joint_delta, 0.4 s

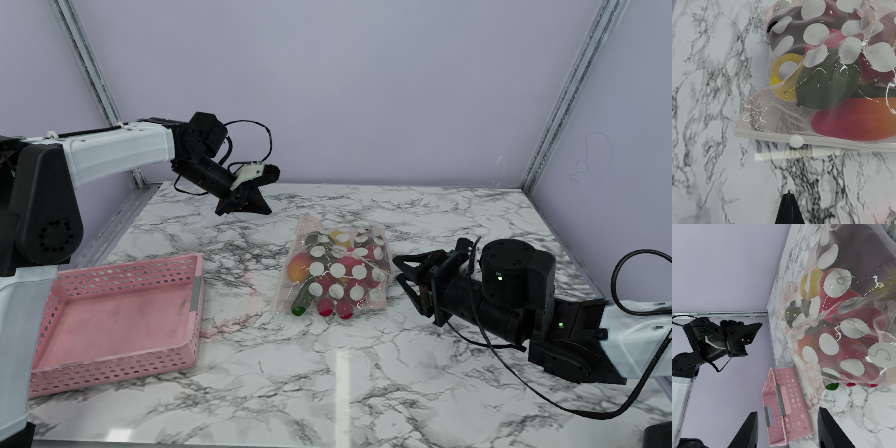R joints 50 78 28 32 8 88, 276 -113 168, 72 63 -30, -17 -25 -95, 35. L joints -16 132 116 -52 42 72, 472 148 132, 9 -71 -70, -98 5 -17, 0. Camera -89 2 574, 76 -1 -65, 0 -100 2

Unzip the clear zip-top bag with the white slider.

R459584747102419353465 L497496489510489491500
